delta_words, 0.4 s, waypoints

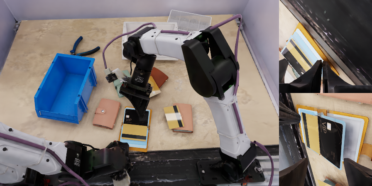R 4 645 332, -30 76 -57, 10 63 77, 60. L -46 685 208, 56 76 34, -64 65 -39, 0. Camera 702, 0 85 53, 100 0 0

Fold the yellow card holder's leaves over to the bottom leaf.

R right 2 up 4 near 8 tipnear 9 tipleft 2 close 1 L left 3 down 2 ccw 1 tipleft 2
